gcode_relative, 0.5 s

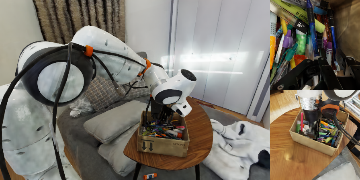R 527 -85 74, 16 37 -92, 81 48 34, 20. Camera -60 -333 586, 73 52 -45, 57 -82 -3

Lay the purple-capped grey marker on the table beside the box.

G91 G1 X-6.0 Y0.0 Z25.4 A0.0 B-0.3 C-0.1 S0.1
